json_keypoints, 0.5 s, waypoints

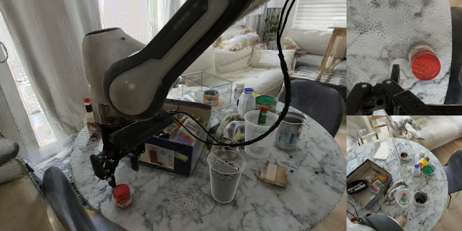R 535 368 105, -1 2 -100, -24 97 2, 71. Camera 120 519 491, 71 -53 -46, -62 -79 -3
{"arm": {"points": [535.8, 365.9, 225.0, 545.7, 324.3, 104.0, 524.0, 412.5, 106.0]}}

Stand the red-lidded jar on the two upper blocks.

{"arm": {"points": [550.0, 377.6, 198.8, 560.5, 333.6, 78.8, 537.9, 421.1, 78.8]}}
